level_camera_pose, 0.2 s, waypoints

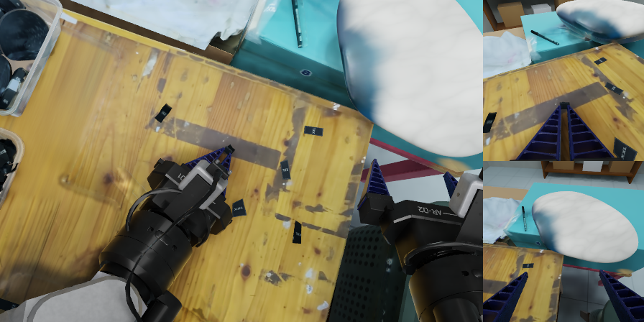R 340 577 59, 12 58 81, 99 0 -14, 102. L 109 687 89, 57 41 71, 78 1 -63, 11. Camera 704, 19 97 12, 98 -19 0
R585644265512558581599500486102 L527672272557541571578501437011

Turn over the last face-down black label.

R585644265512558581599500486103 L527671271557540572578501437009
